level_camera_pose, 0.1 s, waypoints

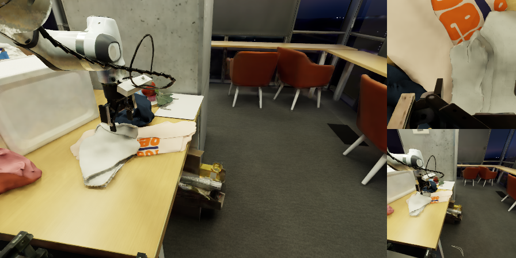R -258 367 620, 0 100 -2, -38 -2 -93, 87. Camera 447, 0 52 85, 100 -1 0
R435592405500600498462498407087

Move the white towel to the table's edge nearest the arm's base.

R435595405500600500463500407087
